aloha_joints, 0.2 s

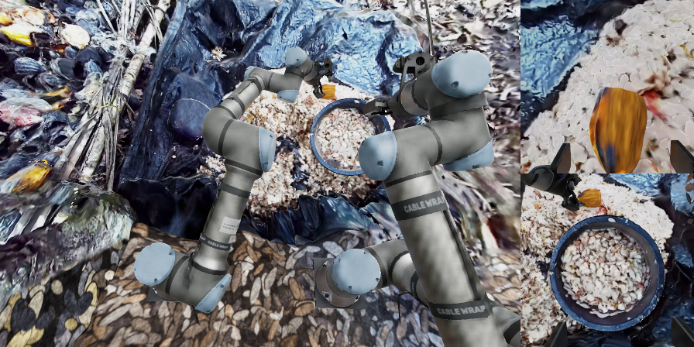R joints -73 -53 -112 -77 80 16, 375 -351 526, 50 -3 -87, -3 -100 1, 88. L joints -110 -154 -42 -41 70 63, 842 -272 197, 36 -51 -78, -93 -10 -36, 88. Camera -150 -32 1099, 50 3 -87, 4 -100 -1
[-1.923, -2.681, -0.730, -0.715, 1.214, 1.102, 1.00, -1.275, -0.929, -1.949, -1.342, 1.404, 0.280, 1.00]

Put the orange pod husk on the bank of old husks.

[-1.934, -2.754, -0.635, -0.737, 1.220, 1.090, 1.00, -1.275, -0.929, -1.949, -1.342, 1.404, 0.280, 1.00]
